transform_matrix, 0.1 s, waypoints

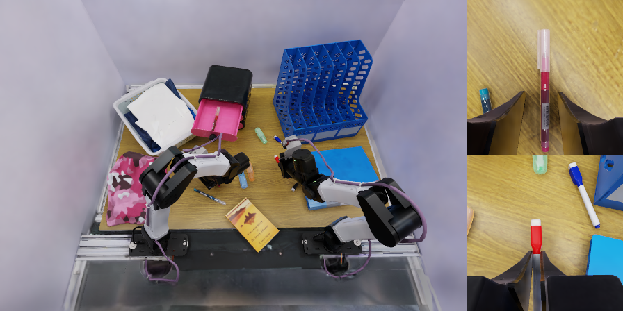R 301 -152 56, 79 32 -52, 38 -92 1, 9. L 264 150 19, 44 57 -69, 80 -60 2, 38. Camera -170 42 962, 49 0 -87, -1 -100 0
right matrix: 0.481 0.385 0.788 0.301 0.208 -0.923 0.324 -0.152 0.852 0.008 -0.524 0.056; gripper: 0.009
left matrix: 0.403 0.802 0.442 0.264 0.566 -0.597 0.568 0.150 0.719 0.022 -0.695 0.019; gripper: 0.038

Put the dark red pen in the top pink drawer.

right matrix: 0.489 0.386 0.782 0.301 0.205 -0.922 0.327 -0.152 0.848 0.000 -0.530 0.055; gripper: 0.000
left matrix: 0.397 0.801 0.447 0.266 0.567 -0.597 0.568 0.153 0.722 0.028 -0.691 0.008
